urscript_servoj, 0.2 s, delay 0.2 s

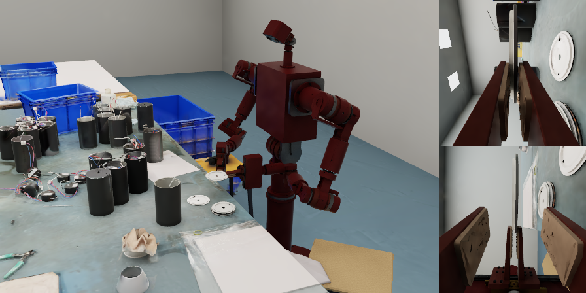R joints 115 -81 -141 -82 110 18 4, 341 66 93, 40 91 -1, 0 -1 -100, 36. L joints 65 79 19 -99 68 104 -9, 326 141 92, 100 -5 0, 0 -1 -100, 5. Camera 948 1740 843, -32 -88 -34, -94 34 0
servoj([2.0018, -1.4128, -2.4693, -1.4245, 1.9284, 0.3175, 0.0635]) # right
rq_move(130) # right
servoj([1.1407, 1.3875, 0.3372, -1.7341, 1.1838, 1.8185, -0.1589]) # left
rq_move(238) # left

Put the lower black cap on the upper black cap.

rq_move(140) # right
servoj([1.1427, 1.3875, 0.3343, -1.7284, 1.1838, 1.8185, -0.1529]) # left
rq_move(255) # left
